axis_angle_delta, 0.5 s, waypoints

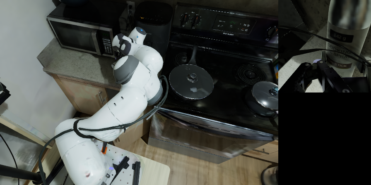R 676 165 25, -8 48 -87, -42 -81 -40, 54. Camera -63 -241 892, 52 17 -83, 32 -95 0

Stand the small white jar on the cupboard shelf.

position: -0.1 -0.1 0.2; rotation: 0.70 -0.66 -0.28 0.1; gripper: 1.3
